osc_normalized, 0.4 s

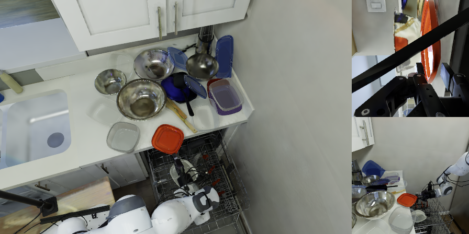R 506 263 24, -2 100 -2, -3 -2 -100, 30. Camera 360 -75 1187, 19 42 -89, 92 -38 1

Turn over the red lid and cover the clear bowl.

[0.003, 0.001, -0.001, -0.006, -0.004, 0.000, 1.00]
